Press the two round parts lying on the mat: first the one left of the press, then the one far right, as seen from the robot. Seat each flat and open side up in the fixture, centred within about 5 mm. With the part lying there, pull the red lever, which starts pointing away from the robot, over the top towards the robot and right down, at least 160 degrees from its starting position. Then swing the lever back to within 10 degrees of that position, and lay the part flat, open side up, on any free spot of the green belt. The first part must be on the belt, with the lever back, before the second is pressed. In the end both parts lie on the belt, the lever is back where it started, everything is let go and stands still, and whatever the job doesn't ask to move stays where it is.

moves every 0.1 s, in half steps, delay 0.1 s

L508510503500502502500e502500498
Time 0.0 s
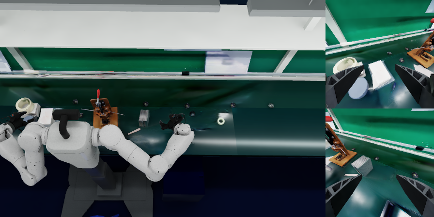C564 R507910431458560568587504549089e492839328 L280904435533555577592499461090e313889332

L528534515499506506500e511502498
L558564528498512510500e523502494
L592582541502518513500e532502491
L622582546508524514500e538502490
L646570546512526510500e543500489
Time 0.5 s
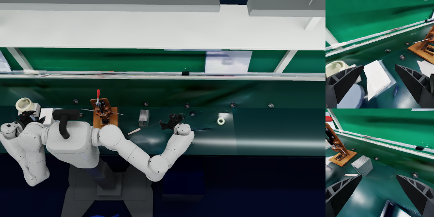C564 R507910431458560568587504549089e492839328 L293917442534557574588509453090e318890331

L655548543517524507500e543500489
L650528538520522503500e538498490
L625510528516518499500e532498493
L581500514511512498500e519500497
L535498506504504499500e509498497
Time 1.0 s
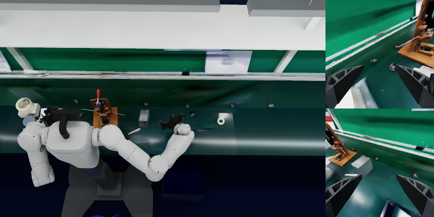C564 R507910431458560568587504549089e492839328 L324925451544549575578521441090e326890329

L508500501
hold
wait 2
L509510506503498496500e500500500
L527538521504494487500e497504506
L550578529503490474500e492508513
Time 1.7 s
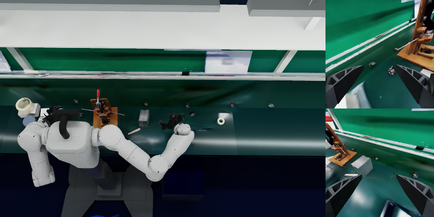C564 R507910431458560568587504549089e492839328 L329927454545545577578521441090e327890329

L566606528499484469500e489510516
L568618516495482471500e491510517
L561610501490484476500e491508517
L540578495492488486500e494506511
L519534495497496495500e497502506
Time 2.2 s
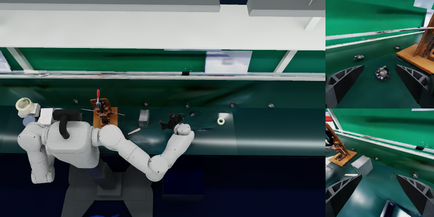C564 R507910431458560568587504549089e492839328 L342951458542537583589502454090e325891332

L506508499
hold
hold
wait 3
L502512502500500500482
L501522504500500500482
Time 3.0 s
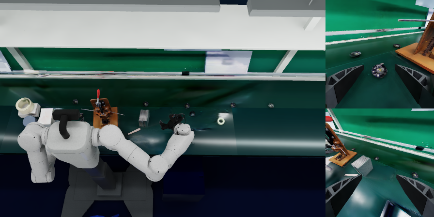C564 R507910431458560568587504549089e492839328 L344954458542537583589500455087e325892333

L503524507500500500473
L503522509500500500482
L503514507500500500485
L501508504500500502493
L500502502500500502475
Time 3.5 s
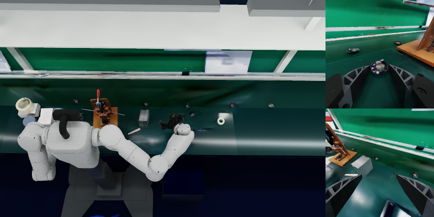C564 R507910431458560568587504549089e492839328 L344959459542538583589500455053e325893336

L500500500500500500478
L500500500500500500488
L500500500500500500489
L500500500500500500489
L498500500500500500489
L500486498
L501472496
L514460478491502506490
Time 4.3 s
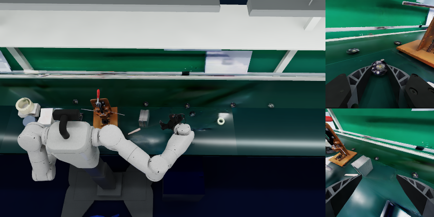C564 R507910431458560568587504549089e492839328 L345957459542538582589500455042e325893335

L526458458480504511490
L538452448478508512490
L538456444478508512490
L532464457484506509490
L524474470489504506490
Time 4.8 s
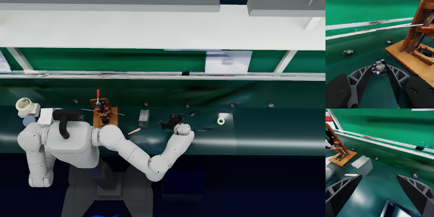C564 R507910431458560568587504549089e492839328 L351948449541556573587500451042e326887326

L511488486493502503490
L505494495
hold
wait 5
L557482467498520498490e483490491
L653446393492556490490e458472472
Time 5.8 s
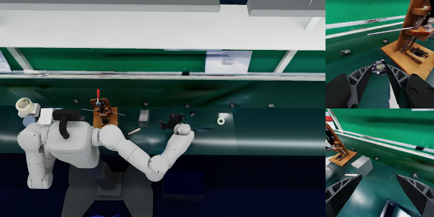C564 R507910431458560568587504549089e492839328 L355945445542559569585499448042e325885323

L672434364488562488490e453466469
L590462418493532493490e473478481
L518492477498508500490
hold
hold
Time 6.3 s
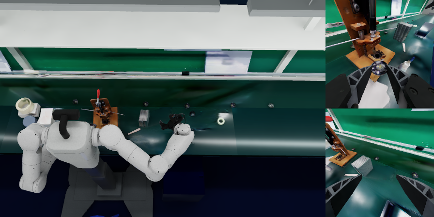C564 R507910431458560568587504549089e492839328 L378936427563560549566492425042e318880319

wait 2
L512502510505502497490e494508509
L542512528514506490490e478526533
L571524545523508486490e460542564
L576538554525508484490e448548586
L560546553525506486490e447544596
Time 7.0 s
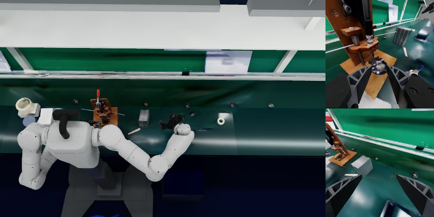C564 R507910431458560568587504549089e492839328 L388939433569548554563496423042e314885326

L529550546519502493490e452532587
L509538530511500498490e469518560
L502518514e487508528
L499504504
L500500502
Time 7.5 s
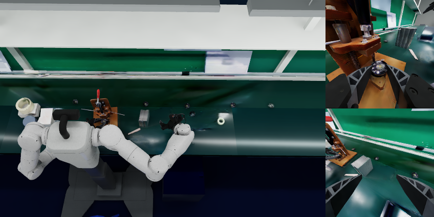C564 R507910431458560568587504549089e492839328 L394946441572538558563501422042e305891341

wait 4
L505504505
L511508508498496498490
L509510508
L506512503
L500508502
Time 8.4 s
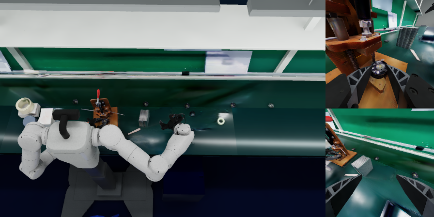C564 R507910431458560568587504549089e492839328 L395948442571538559564500423042e307892342

L500504500
L500500500500498500514
L500500500500498500513
L502500498500500500510
hold
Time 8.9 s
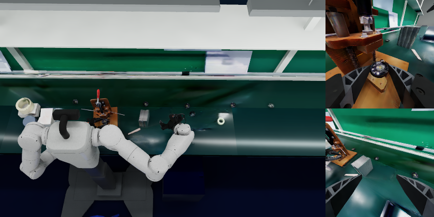C564 R507910431458560568587504549089e492839328 L395949443571538560565500424053e307892342

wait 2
L497490495500502500500
L492480488500506502500
L472470475490502508500
L455464468481498513500
L452456459478496512500
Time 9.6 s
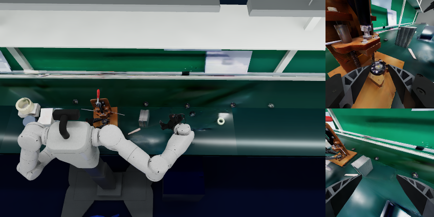C564 R507910431458560568587504549089e492839328 L392945439570544556563499422053e304890339

L451456457475496514500
L462462465480498511500
L470470474486498508500
L482486487493498505500
L492494497
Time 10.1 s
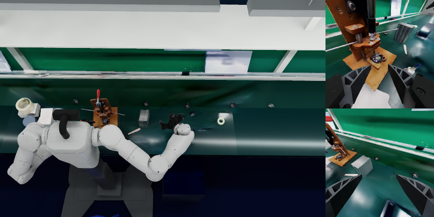C564 R507910431458560568587504549089e492839328 L383936431564559549565492425053e297883333

L496500501
L496500501
hold
hold
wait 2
R489492504502494502460
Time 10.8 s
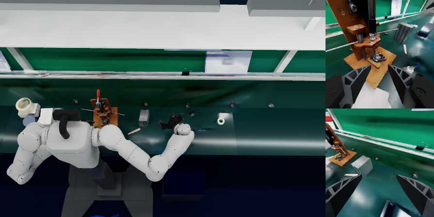C564 R507910431458560568587504549089e492839328 L382936430564560549566492425053e296882333

R476484508503488505460
R462474518505478507460
R453466522507474507460
R462470522507478505460
R471476515505482505472
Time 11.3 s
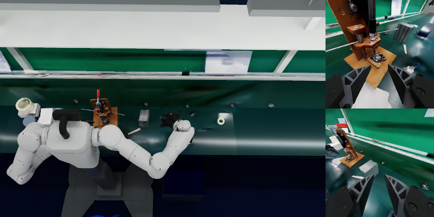C564 R499905433445556563578506562019e494839331 L382936430564560549566492425053e296882333

R484488509502490502490
R497494506
hold
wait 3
R499498504e503498505
R493494517500494498500e509492518
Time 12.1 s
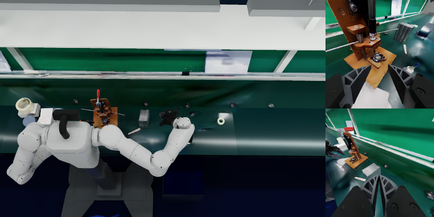C564 R496903435441554560574507567000e496838335 L382936430564560549566492425053e296882333

R486490536501486494500e520486538
R474486556503480492500e528480560
R457486572503474494500e531476579
R437488582503468494500e530478597
R415490593505464495500e525482612
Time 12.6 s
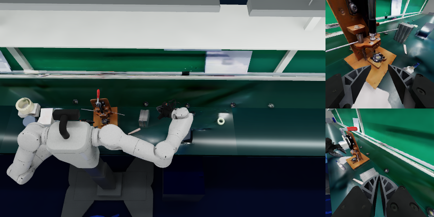C564 R491900445436556553565503576000e501835345 L382936430564560549566492425053e296882333

R390494596506462499500e517488623
R364502592505460505500e505498633
R341508584506458509500e492510637
R323512570506458513500e478522634
R314514555503460517500e467530628
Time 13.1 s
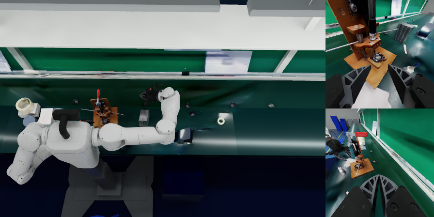C564 R457899470419551529532499595000e503834379 L382936430564560549566492425053e296882333

R309512537503464519500e457538618
R311510522502466521500e449542603
R324506506502470525500e446544588
R345502495500476522500e447544572
R372500490499482518500e454538553
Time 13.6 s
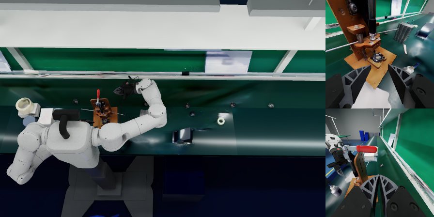C564 R415901476407536505505499600000e493842404 L382936430564560549566492425053e296882333

R404496491499486516500e463530538
R444500494498492510500e476518522
R478500498e490508508
R496500499
hold
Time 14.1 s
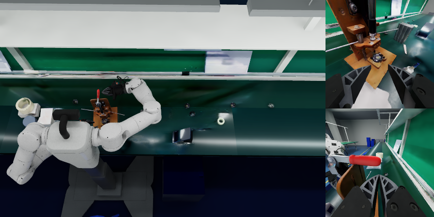C564 R395900475404526495495500600000e485848412 L382936430564560549566492425053e296882333

hold
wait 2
R489500496
R479498492
R472496487
R481498491
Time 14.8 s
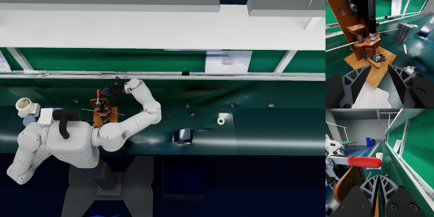C564 R392900474404526496495500600000e485848412 L382936430564560549566492425053e296882333

R483494491
R481490491
R476484488
R485490491
R495472491
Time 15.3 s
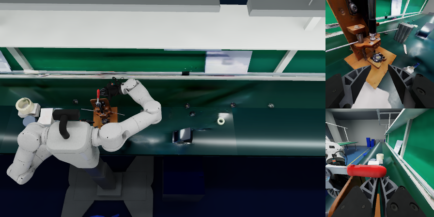C564 R387898471403526495495500600000e486847412 L382936430564560549566492425053e296882333

R502452488
R501434480
R499426473
R499428461
R500434451
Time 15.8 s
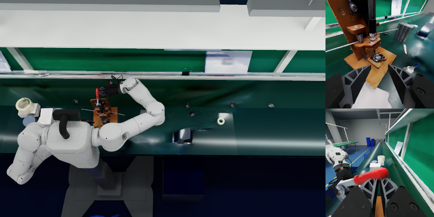C564 R388887466404527496496501600000e491843407 L382936430564560549566492425053e296882333

R500454455
R500470465
R499480471
R499480471
R499480471
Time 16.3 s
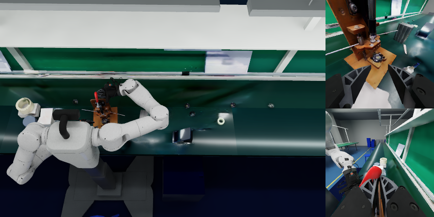C564 R389879457404526496496501600000e496839399 L382936430564560549566492425053e296882333

R499486482
R499490482
R500492476
R502492468
R502494468
